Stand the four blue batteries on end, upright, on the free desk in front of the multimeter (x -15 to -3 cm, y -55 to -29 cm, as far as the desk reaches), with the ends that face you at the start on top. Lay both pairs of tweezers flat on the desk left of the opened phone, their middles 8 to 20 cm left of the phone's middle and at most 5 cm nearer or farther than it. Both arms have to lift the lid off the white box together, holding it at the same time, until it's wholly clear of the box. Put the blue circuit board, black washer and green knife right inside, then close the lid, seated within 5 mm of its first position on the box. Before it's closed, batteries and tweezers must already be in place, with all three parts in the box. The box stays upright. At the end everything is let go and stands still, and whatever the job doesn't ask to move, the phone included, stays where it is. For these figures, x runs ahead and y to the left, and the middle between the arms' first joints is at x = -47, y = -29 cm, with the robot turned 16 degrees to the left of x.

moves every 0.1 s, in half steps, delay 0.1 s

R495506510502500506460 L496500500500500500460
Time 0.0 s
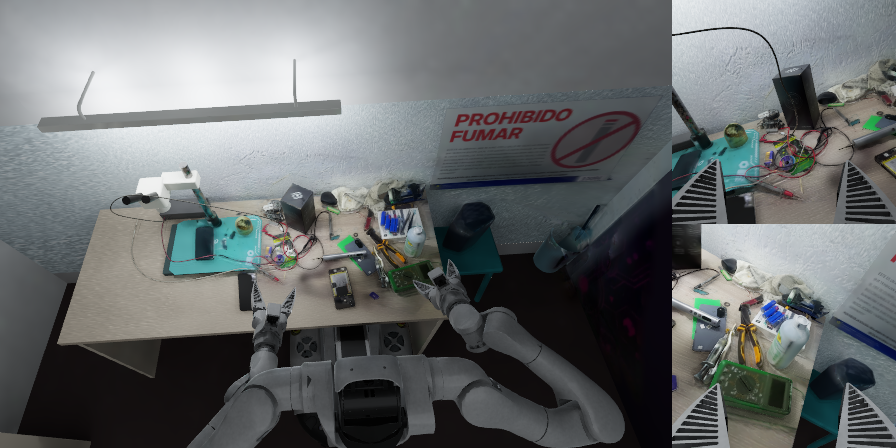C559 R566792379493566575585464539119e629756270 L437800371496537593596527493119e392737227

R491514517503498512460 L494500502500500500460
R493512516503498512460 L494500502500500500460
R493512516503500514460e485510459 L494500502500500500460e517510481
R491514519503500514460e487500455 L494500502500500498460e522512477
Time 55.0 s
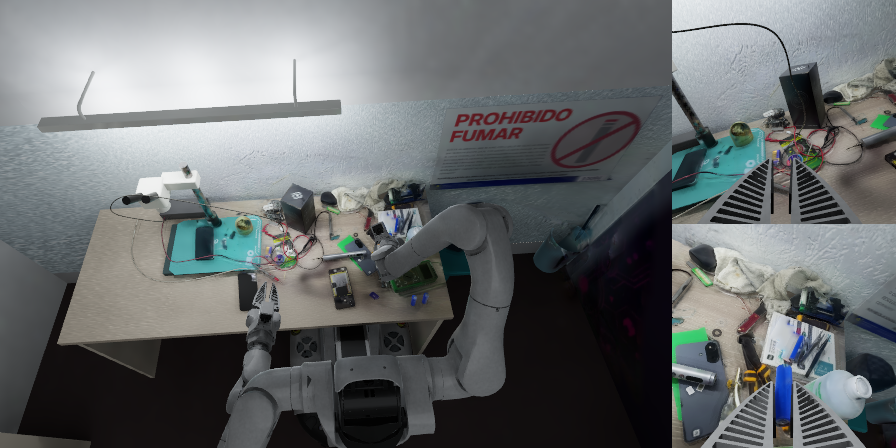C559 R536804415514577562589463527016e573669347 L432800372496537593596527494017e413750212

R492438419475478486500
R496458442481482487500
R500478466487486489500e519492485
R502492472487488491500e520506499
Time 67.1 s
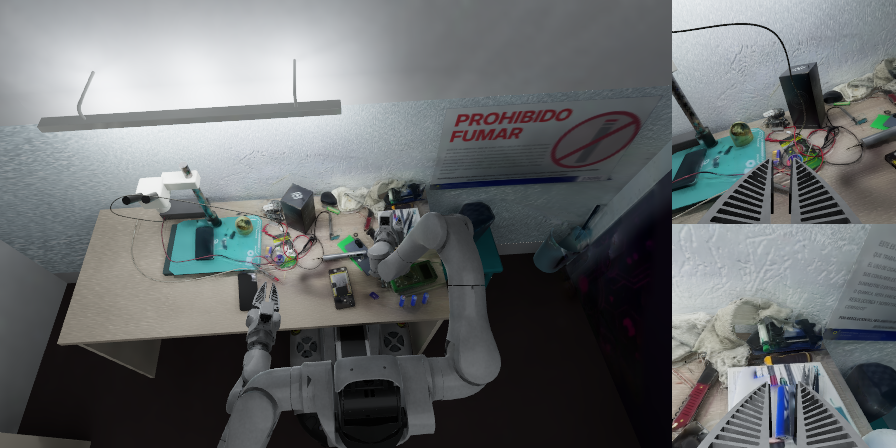C559 R545821449526555580596477484025e566706365 L432800372496537593596527494017e413750212

R510514505506506500500
R510514505504504502500
R510510503
R508508503e486506501
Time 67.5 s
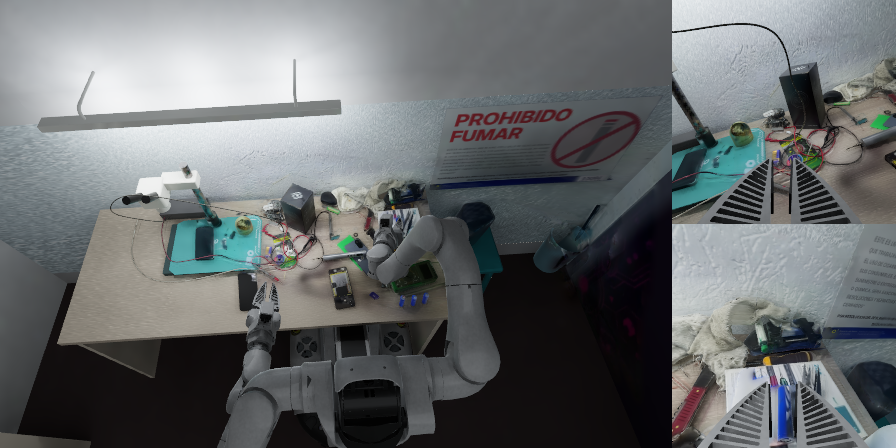C559 R545823450527553581596479481025e565710366 L432800372496537593596527494017e413750212

R508508505e486508501
R506506504
R508508503
R508510503
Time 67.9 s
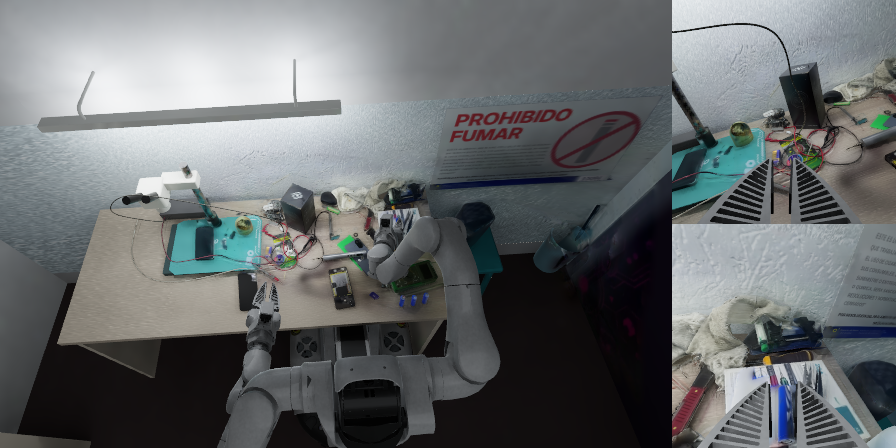C559 R546824451527553581596479481025e564710366 L432800372496537593596527494017e413750212

R508508503
R508508503
R508508501
R508508501
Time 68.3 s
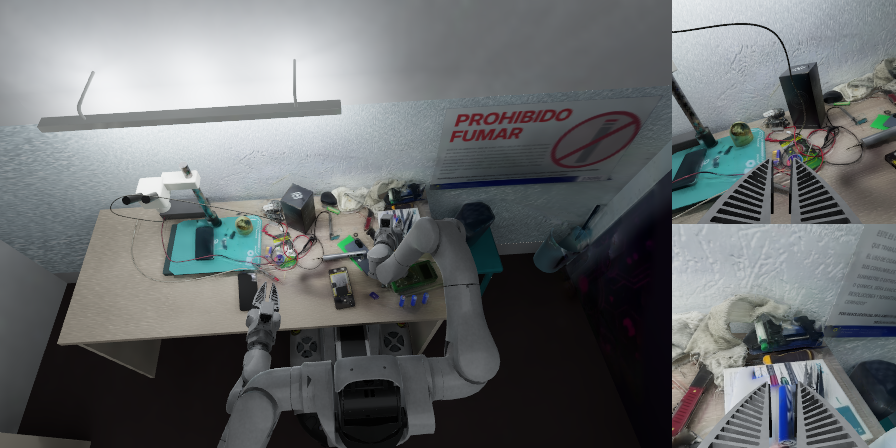C559 R546825451527552581596480481025e564711366 L432800372496537593596527494017e413750212

R508508501502502498500
R508508503
R510508501
R510506501
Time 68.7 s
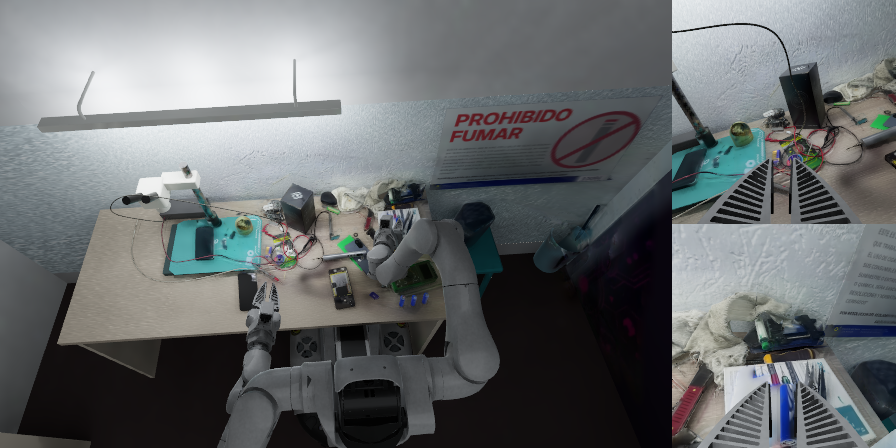C559 R546827452527552581596479481025e564713366 L432800372496537593596527494017e413750212

R510506503
R508506503
R508506501
R508506499
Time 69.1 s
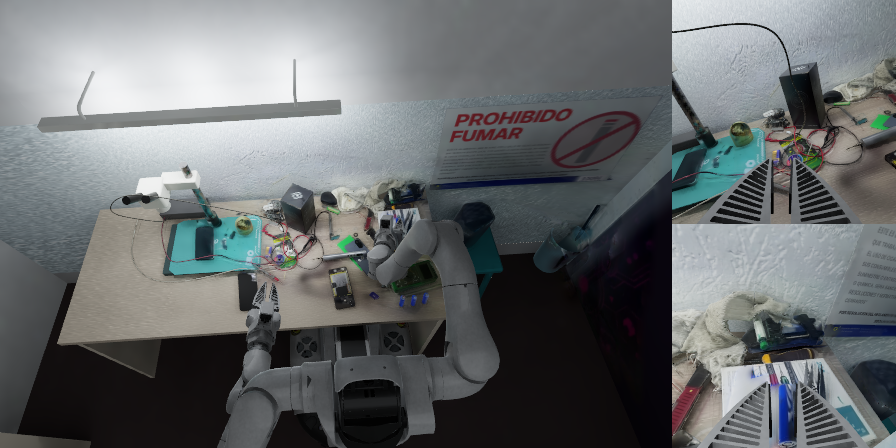C559 R546827452528552581596479480025e564714366 L432800372496537593596527494017e413750212

R506504500
R506502500
R506502500
R506502498
R504502498
hold
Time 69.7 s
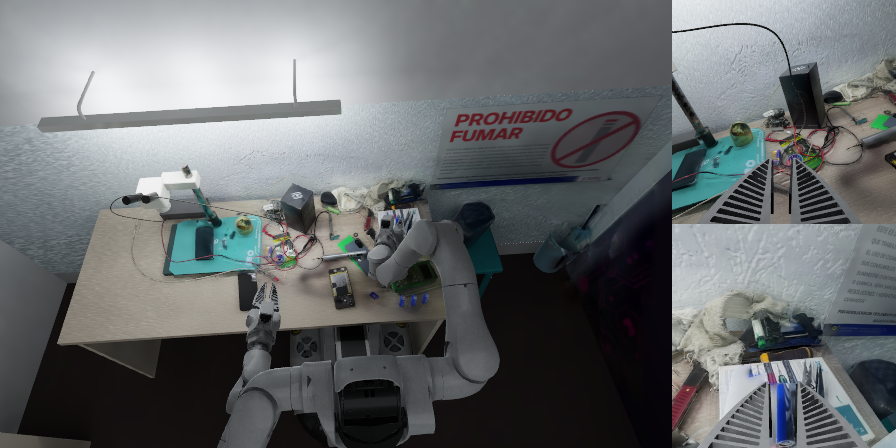C559 R547828452528552581596479480025e564714366 L432800372496537593596527494017e413750212

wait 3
R500510496
R503520490500498500500
R503518492
R500518496
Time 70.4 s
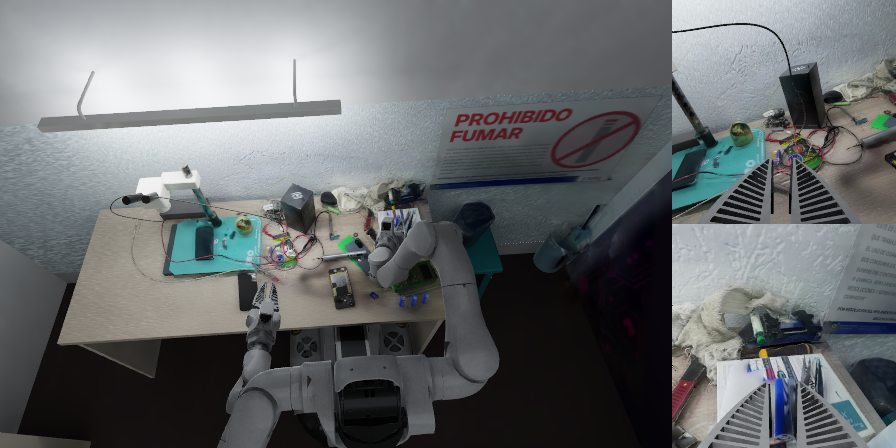C559 R548830451528551581596479480025e563716366 L432800372496537593596527494017e413750212

R498518498
R498512500
R498510502
R498510504
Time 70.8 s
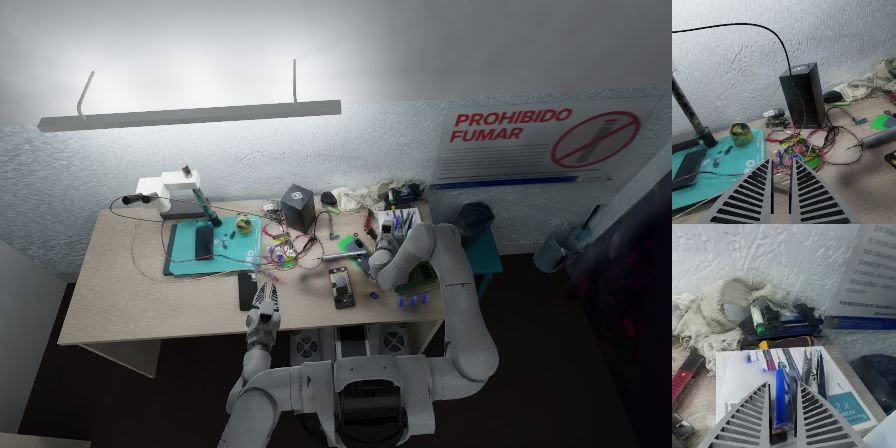C559 R548833451528552581596479481025e563718366 L432800372496537593596527494017e413750212

R498508502
hold
R498502502500498500494
R498500502500498500494
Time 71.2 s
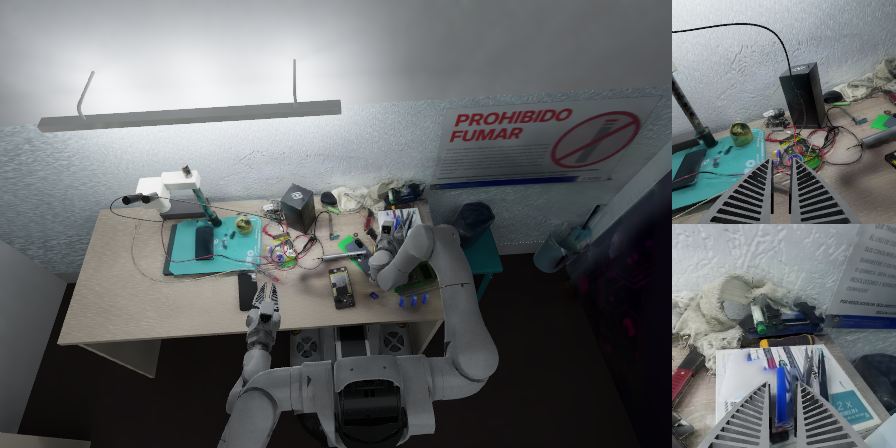C559 R548834451528551581596479481024e563720367 L432800372496537593596527494017e413750212

R500500500500500500489
R500500500500500500490
R500500500500500500491
R500500500500500500492
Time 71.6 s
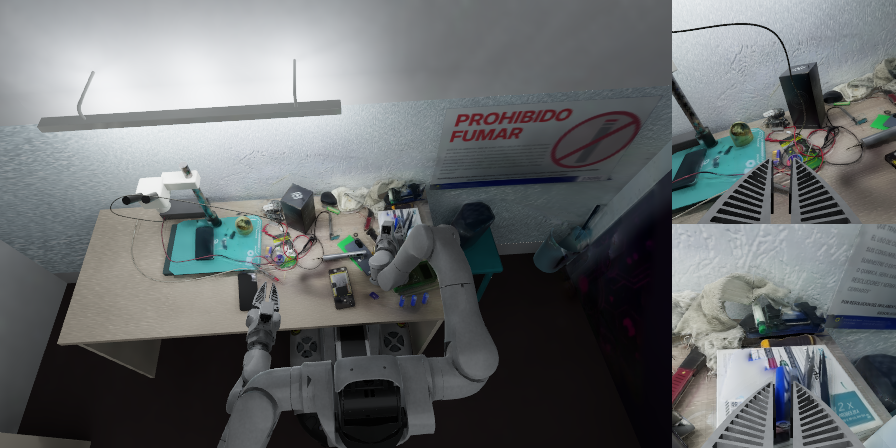C559 R548834451527551581596479481016e563720367 L432800372496537593596527494017e413750212

R500500500500500500495
R500500500500500500504
R498486498
R496470496
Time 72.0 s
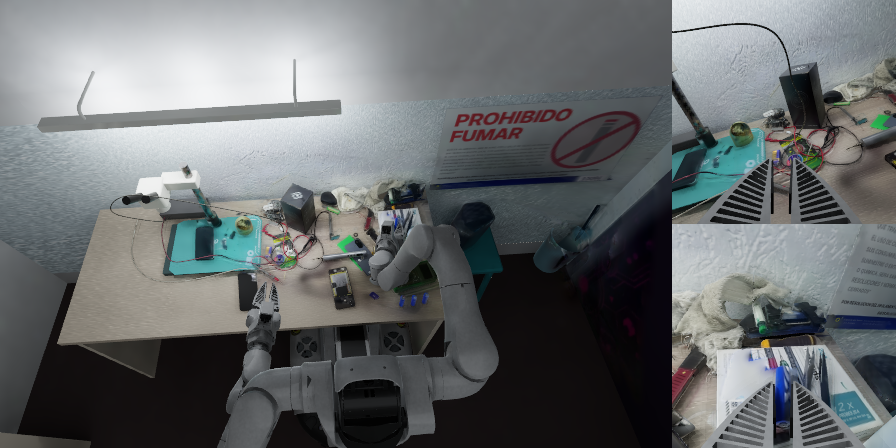C559 R548834451527551581596479481016e563719366 L432800372496537593596527494017e413750212

R496458498
R498456498
R500472500
R502486500
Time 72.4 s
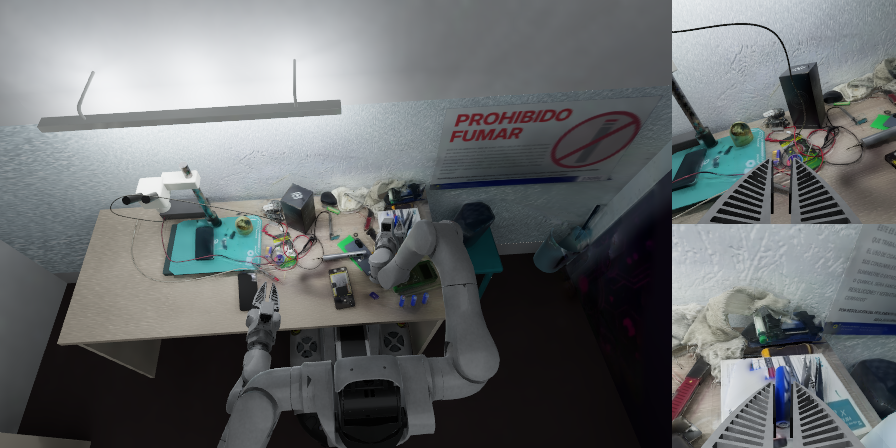C559 R547828450527551582596479482016e563714366 L432800372496537593596527494017e413750212

R502496498
hold
hold
R499484480494498498500
R497472462490492493500
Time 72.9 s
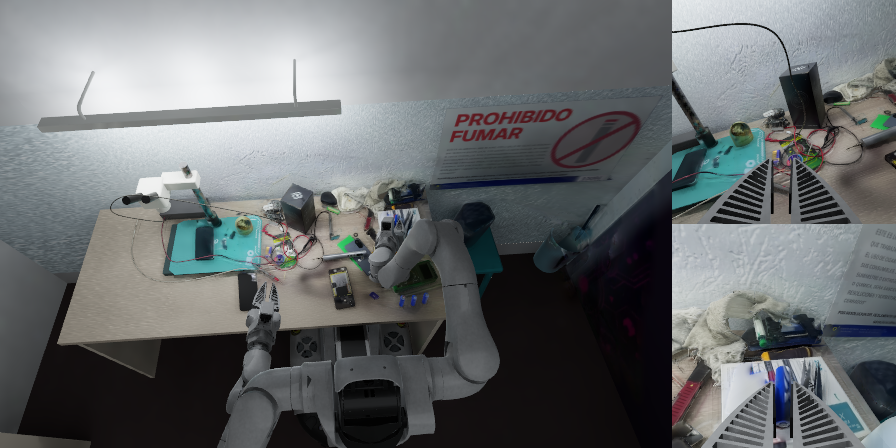C559 R547827449527552581596479482016e564711366 L432800372496537593596527494017e413750212

R492448437485486489500
R488432419481480485500
R484420415481478483500
R486418415481478483500
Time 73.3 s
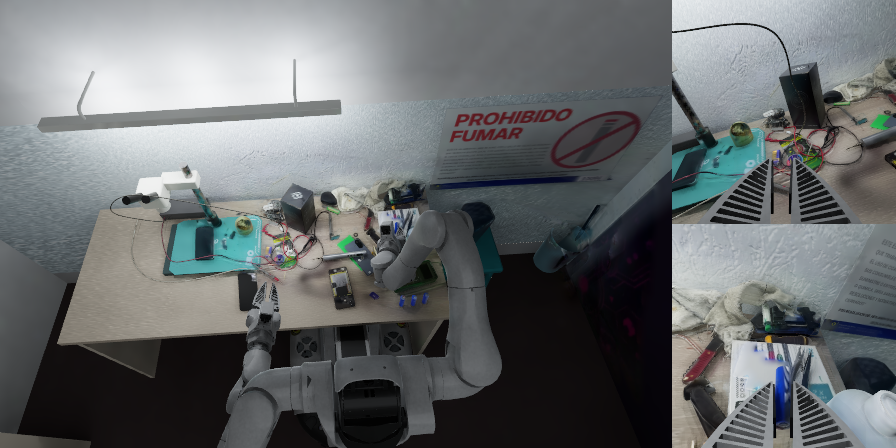C559 R545818435523560577595469495016e565694362 L432800372496537593596527494017e413750212

R488420415481480485500
R490420413479480485500
R488422413479480485500
R488422415481480485500
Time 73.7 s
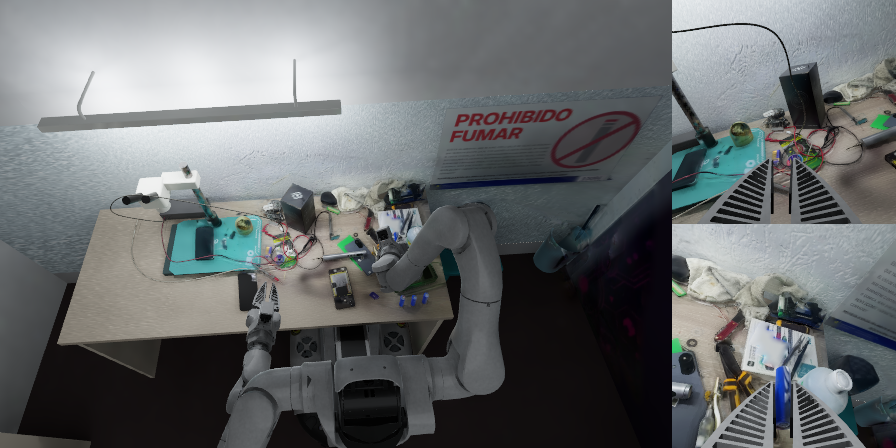C559 R542804416520569570590459515016e568672350 L432800372496537593596527494017e413750212

R488426415481478483500
R488428415479478483500
R492454439483482487500
R496480464487486489500
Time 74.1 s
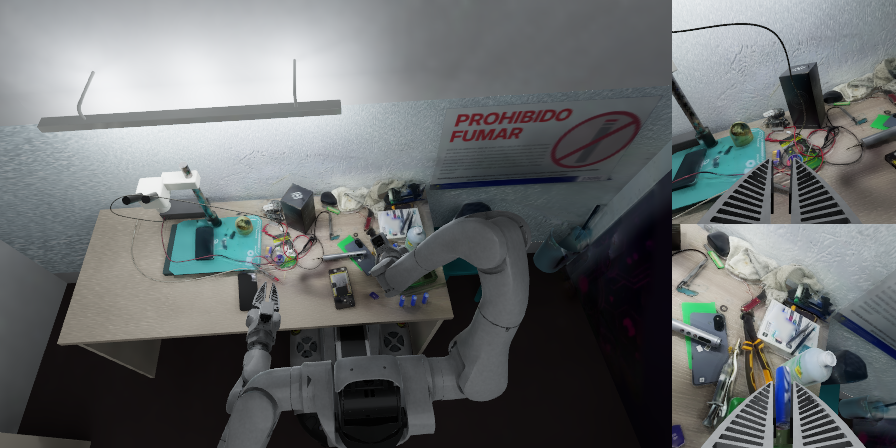C559 R539790398518577561580452536016e572656334 L432800372496537593596527494017e413750212

R496496470487486489500
R494496478489490491500
R493504481489488491500
R495514480485484489500
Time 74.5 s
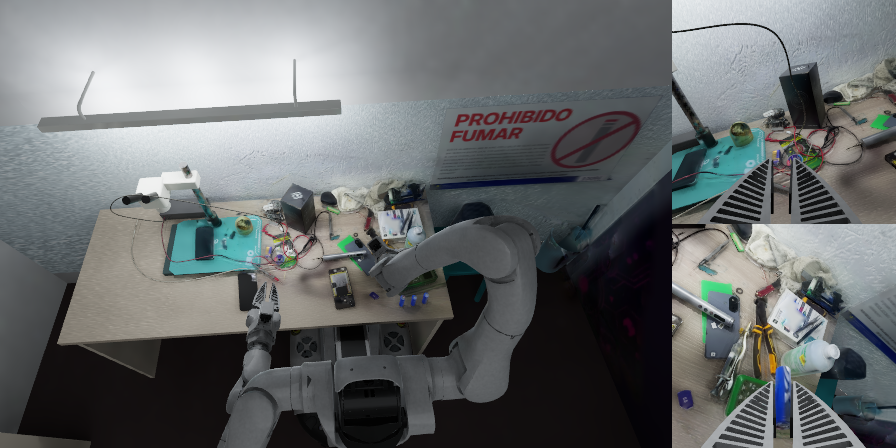C559 R539791392519581556573450547016e572654331 L432800372496537593596527494017e413750212

R495516482485484487500
R495520484485484487500
R495526484483484489500e492516526
R497530484483484489500e494522530
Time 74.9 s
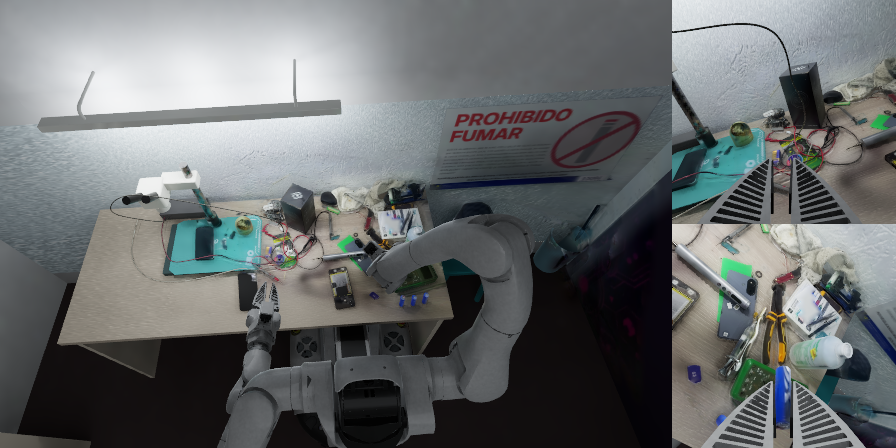C559 R538793389520584550564450558016e571654332 L432800372496537593596527494017e413750212

R497520488488490493500
R497520488489490491500
R495524488487486489500
R497530486485484487500
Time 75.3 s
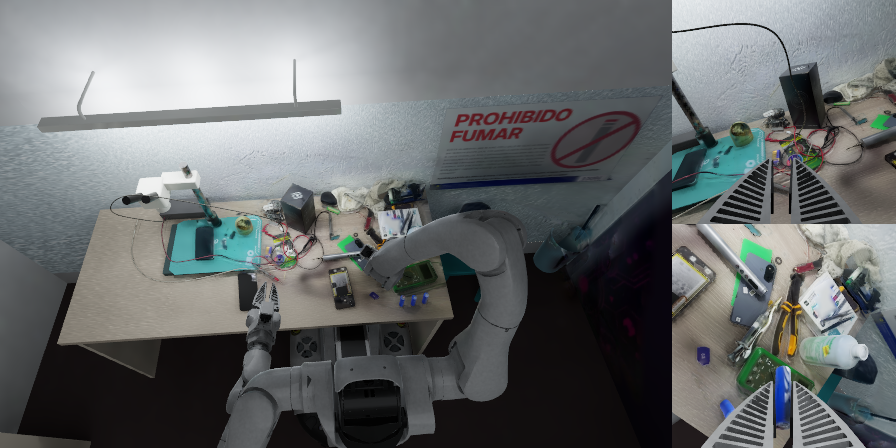C559 R538797387522587544555451568016e569657336 L432800372496537593596527494017e413750212

R497520490489490491500
R497520488489490491500e492520524
R497526486487486491500e490526529
R499530484483484489500
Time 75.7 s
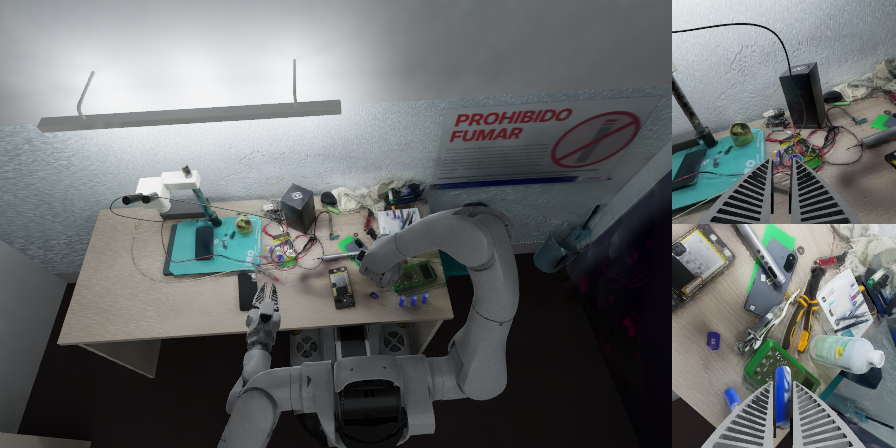C559 R538802384525589539546454576016e565660340 L432800372496537593596527494017e413750212

R497520488489490491500
R497520488489490491500
R497526486487488489500
R499530484483486487500
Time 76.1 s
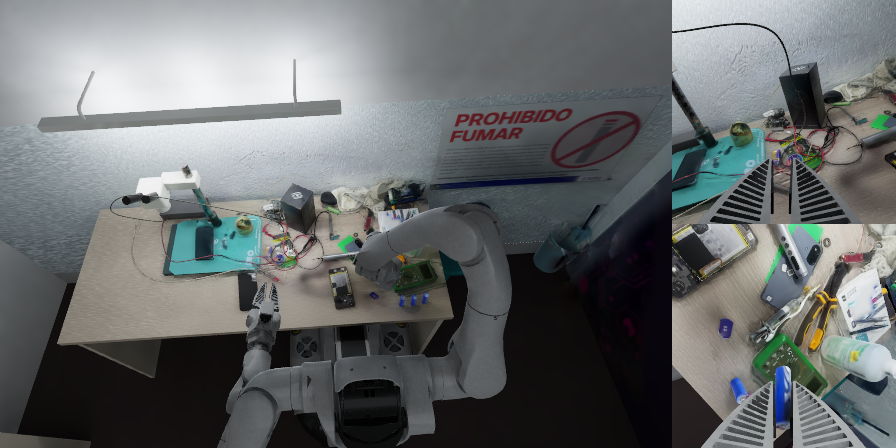C559 R537806382528590533536458583016e562664344 L432800372496537593596527494017e413750212

R499522488489490491500
R499520488489490491500
R497524486487486489500e484534527
R497530482483484489500e482544531
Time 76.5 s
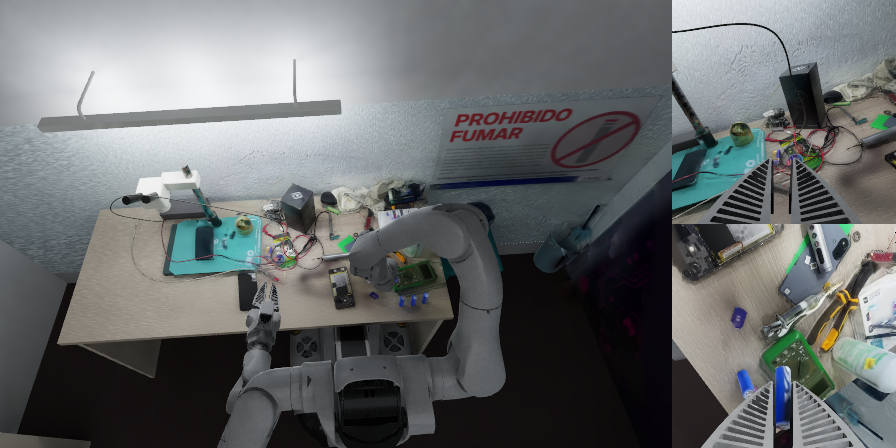C559 R537810380532591528526463589016e558669348 L432800372496537593596527494017e413750212

R499524486488490493500
R499522486489490491500
R497524486485486489500
R497530482483484487500
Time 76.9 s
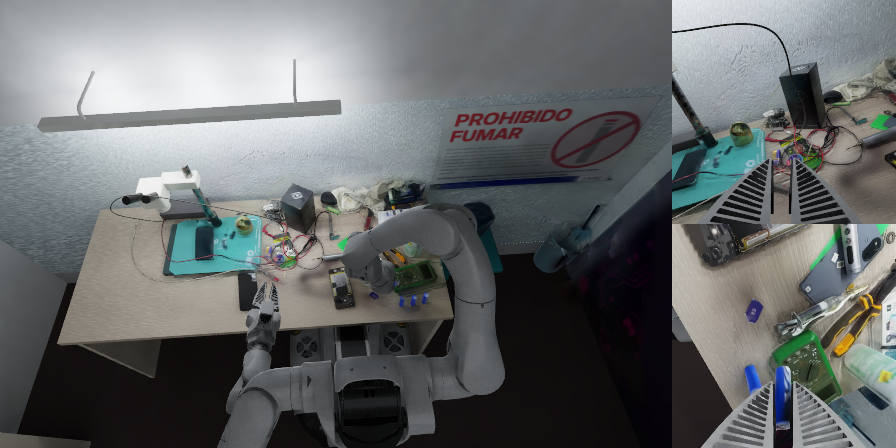C559 R537814378535591523516470594016e555675352 L432800372496537593596527494017e413750212

R499520486489490491500
R499520484489490491500
R499524486487488489500
R499530480483486487500
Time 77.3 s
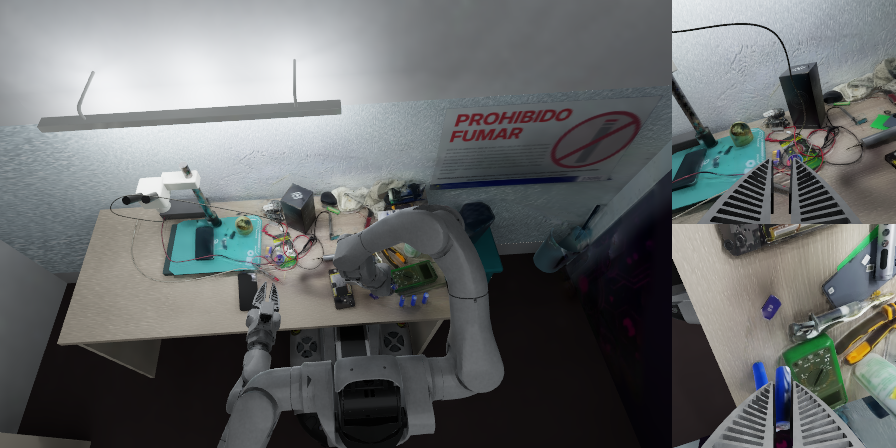C559 R537818375540590519506477597016e550682355 L432800372496537593596527494017e413750212

R499522484489490491500
R499522484489490491500
R497524486485486489500
R499530480483486487500e462538503
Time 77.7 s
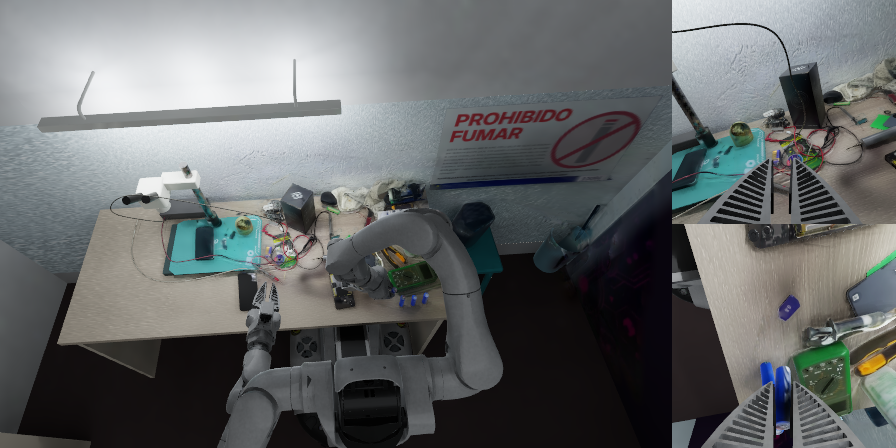C559 R536822373546588515494487599016e545690358 L432800372496537593596527494017e413750212

R501522480489492491500e466512494
R499520488490492493500
R496524494490490493500
R499530484489490491500e468532498
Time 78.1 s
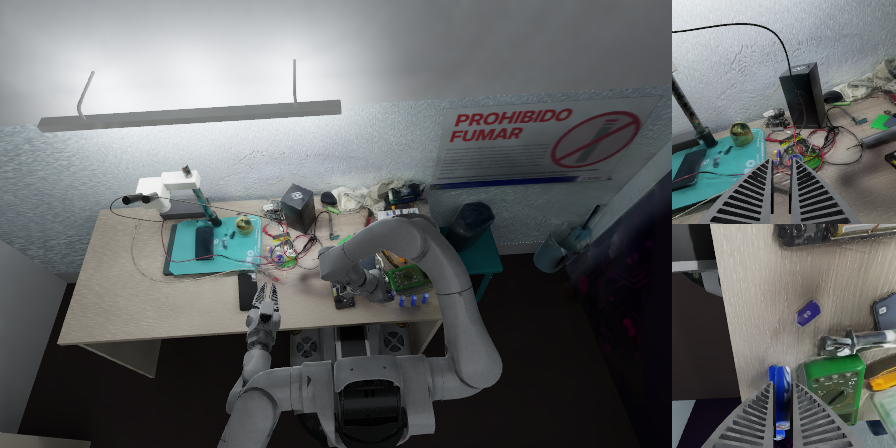C559 R536826371549586511488494599016e541695359 L432800372496537593596527494017e413750212

R499522486490492493500e470512492
R498522494496496498500
R498526498498498500500
R498524498
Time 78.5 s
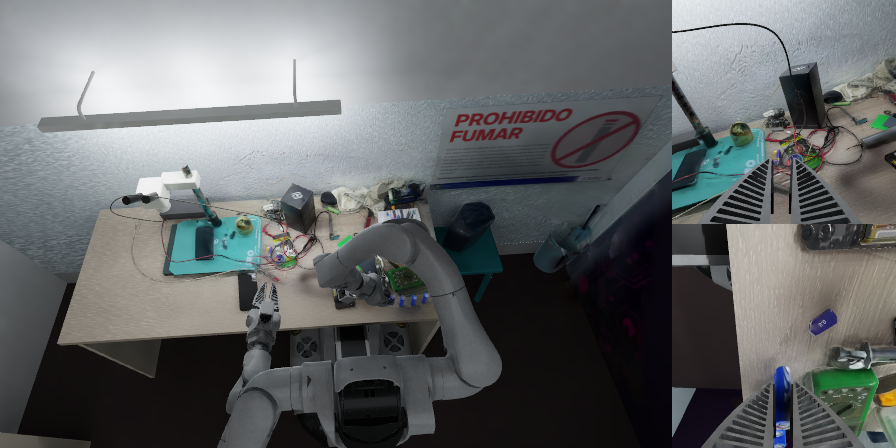C559 R536830369552585510483499599016e537699358 L432800372496537593596527494017e413750212

R498522498
R498524498
R498520500
R498516498
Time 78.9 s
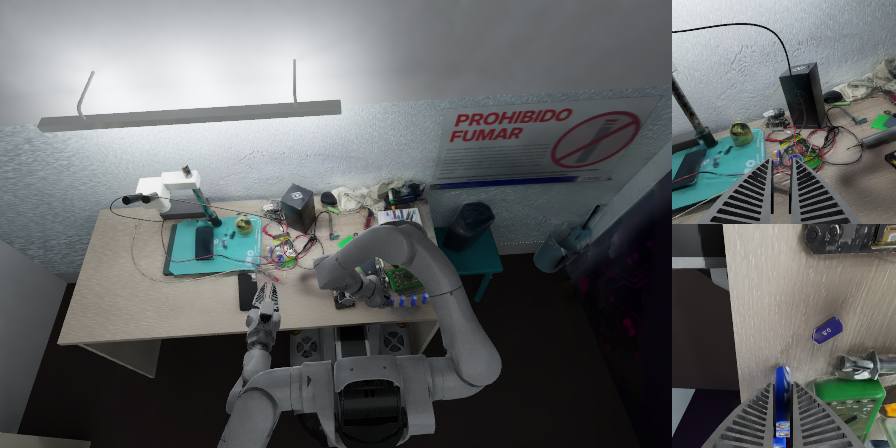C559 R536834369552585509483500599016e536702359 L432800372496537593596527494017e413750212

R498514500
R498510498500500500515
R500506498500500500515
R500504498498500500511
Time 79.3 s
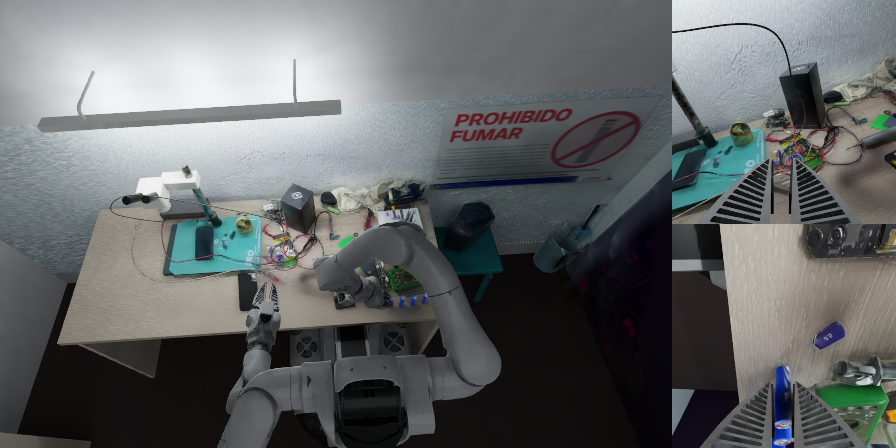C559 R536836369552585510483500598023e535703359 L432800372496537593596527494017e413750212

hold
hold
hold
hold
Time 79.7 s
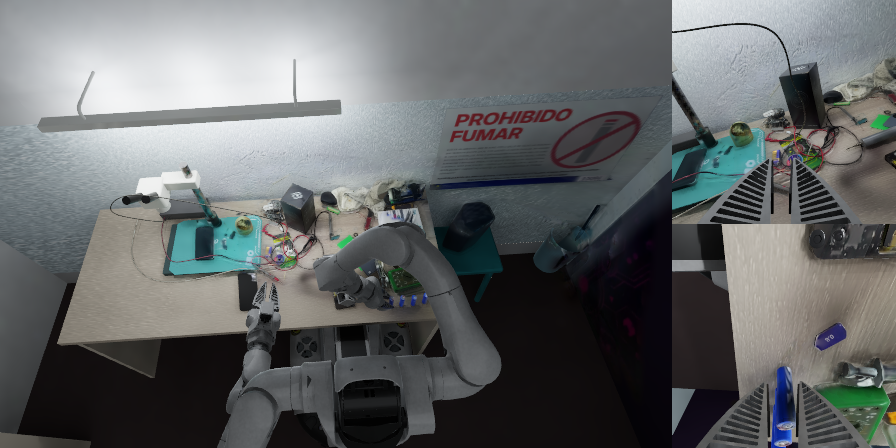C559 R536836369552585509482500598029e535703359 L432800372496537593596527494017e413750212

R494486500
R488472499
R486462501
R490458501
R494472502
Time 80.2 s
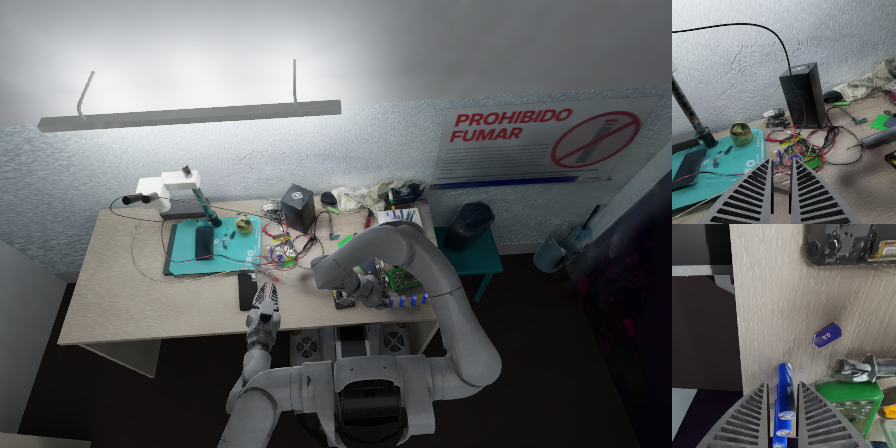C559 R534831368552585508483501599029e535701358 L432800372496537593596527494017e413750212

R500486502
R502494500
R502496500
R500496500
R500496500
hold
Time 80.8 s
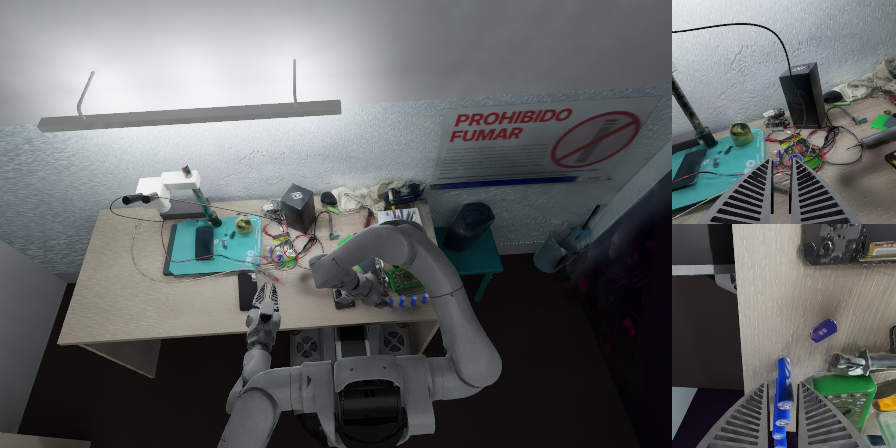C559 R533829368552585509483501599029e536698358 L432800372496537593596527494017e413750212

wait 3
R501484518500502504494
R502468536500502506494
R502444562499504512494
R499430578497504518500
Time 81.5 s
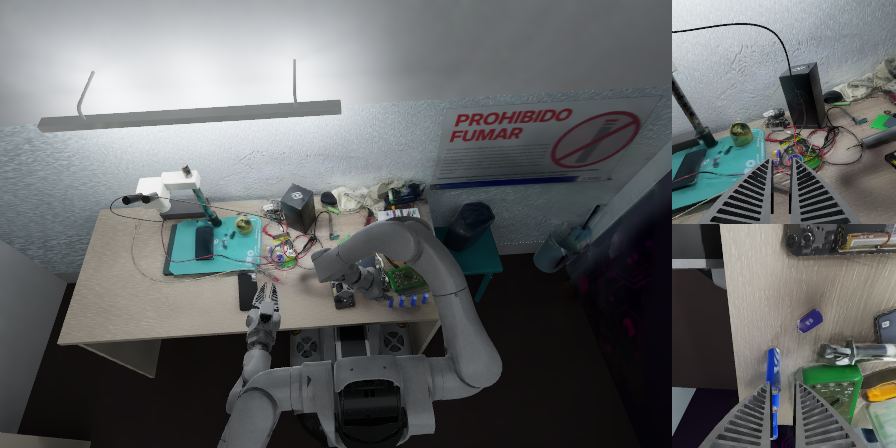C559 R534824374550586508483500599022e539695358 L432800372496537593596527494017e413750212

R498422588499506520500e571422485
R502420588499506520500e565430480
R498418594499504520500
R498418594499506520500
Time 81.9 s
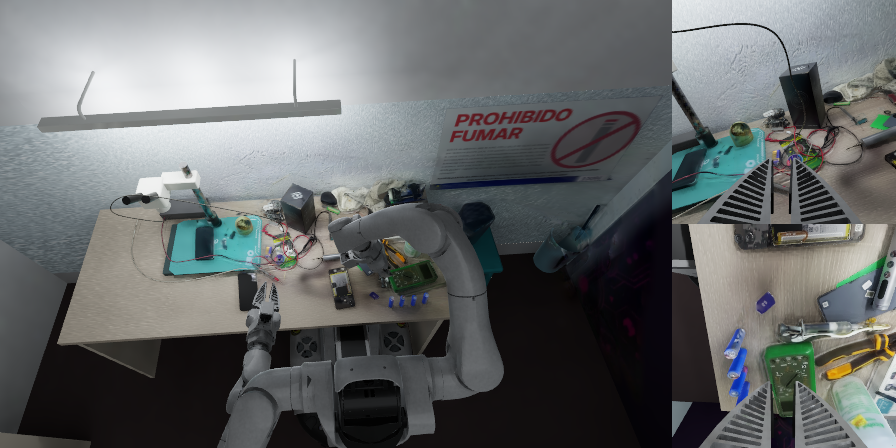C559 R534809390540592505485501599021e552682356 L432800372496537593596527494017e413750212

R498420592499506520500
R498420594499504520500
R502428592501510520500
R506438591503516520500e537516511
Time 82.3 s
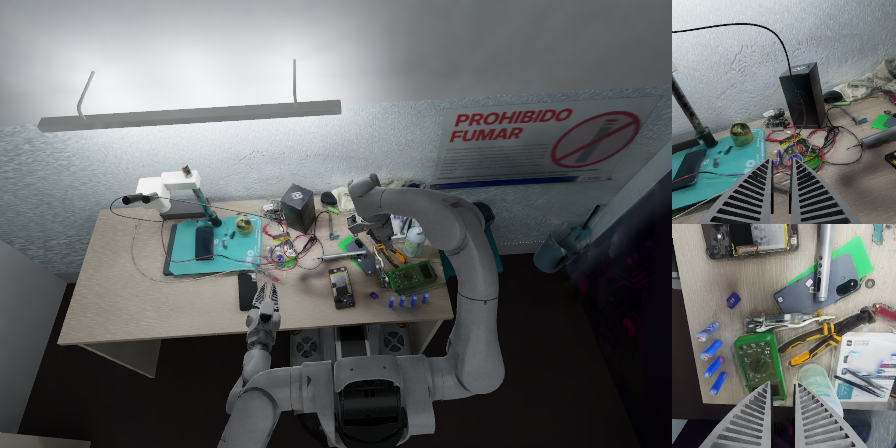C559 R534793408528596502489501599021e561677354 L432800372496537593596527494017e413750212

R509468567505520516500e527522512
R509500539503522512500
R510510527503524508500
R512508523504518506500
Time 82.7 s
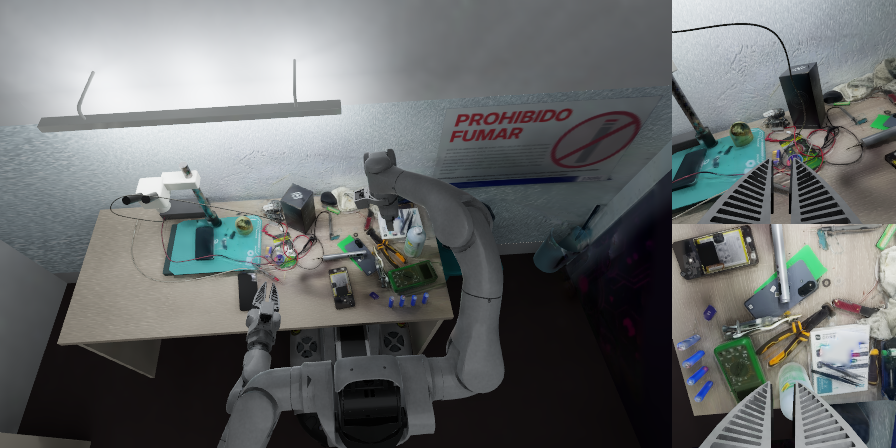C559 R536787420519598502502497600021e566680356 L432800372496537593596527494017e413750212

R513514519506520506500
R515518521508526507500
R515520521506526506500
R513522519506526506500
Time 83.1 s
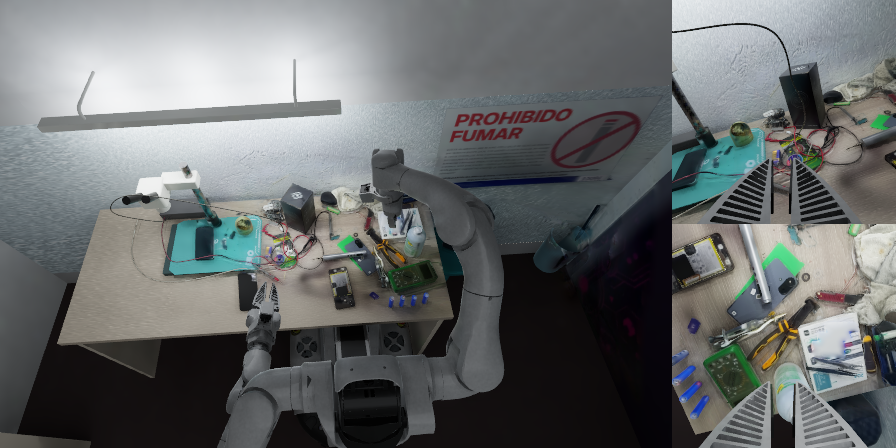C559 R538789424515599504518493598021e568683357 L432800372496537593596527494017e413750212

R513524517508526507500
R515522517506526504500
R515522517506526504500
R513524517508528507500
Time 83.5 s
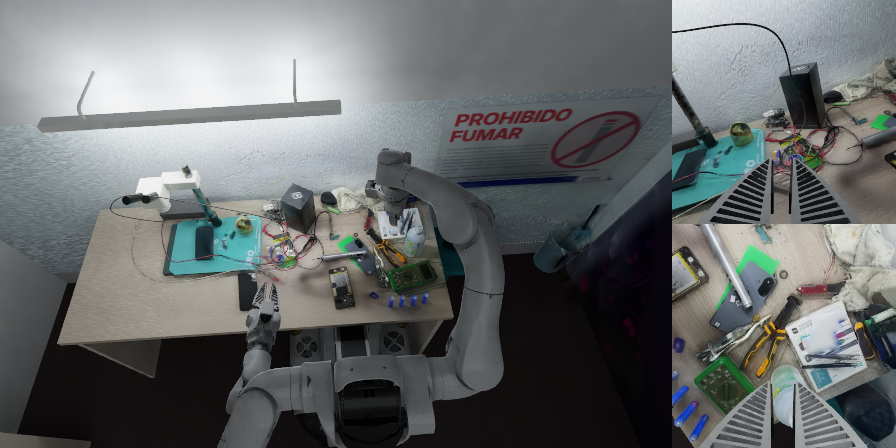C559 R541793428512599506535490593021e570687359 L432800372496537593596527494017e413750212

R515524515506526506500
R519524515506526506500
R515524517506528506500
R517522515506526504500
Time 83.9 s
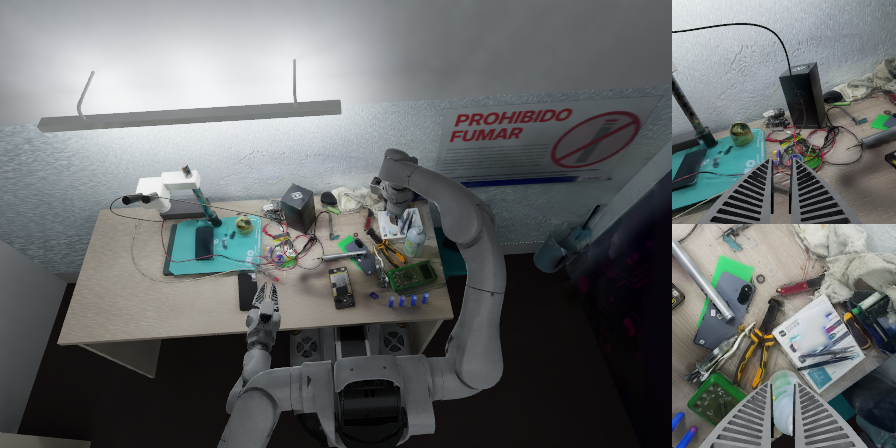C559 R543797432509599510554487583021e572692360 L432800372496537593596527494017e413750212

R517524515506526504500e506512502
R517526517506528506500e508508503
R518520523508524505500
R515520521508524505500
